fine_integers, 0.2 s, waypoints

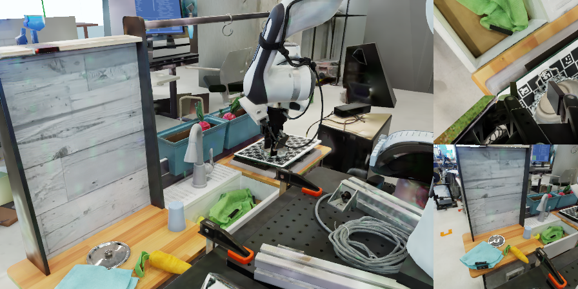R 562 -387 101, 16 -12 -98, 86 -47 19, 36. Camera -7 520 554, 61 -69 -38, -75 -66 0
56152,-38718,10143,25429,15077,1089,3608

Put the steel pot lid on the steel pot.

55266,-33590,11218,24285,16718,811,3646
